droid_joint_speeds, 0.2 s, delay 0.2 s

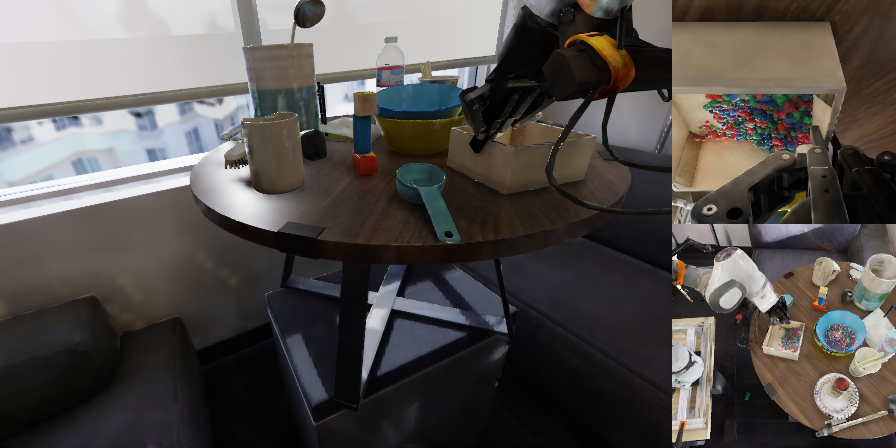R joints 0 -29 11 -158 -25 155 52, 465 65 55, 48 -16 -86, 32 95 0, 6. Camera 209 485 181, 73 -49 -47, -58 -81 -6

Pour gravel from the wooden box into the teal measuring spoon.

[0.30, -0.20, -0.28, 0.13, 0.41, -0.20, -0.22, 1.00]
